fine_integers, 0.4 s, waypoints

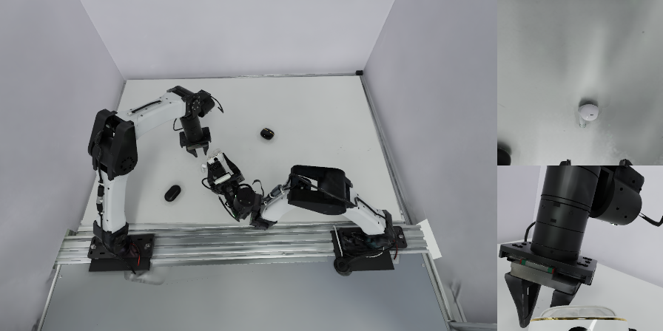R 227 86 156, 90 42 12, 39 -89 23, 54. L 312 160 79, -15 -5 -99, 18 -98 2, 30. Camera -197 -12 876, 49 0 -87, -3 -100 -2
22673,8649,15589,-18730,-6573,-22361,5426,31186,16004,7853,30857,2838,-2447,3028

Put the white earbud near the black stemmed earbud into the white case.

22673,8648,15585,-18735,-6582,-22361,4356,31298,16239,7259,30989,2724,-2471,3056
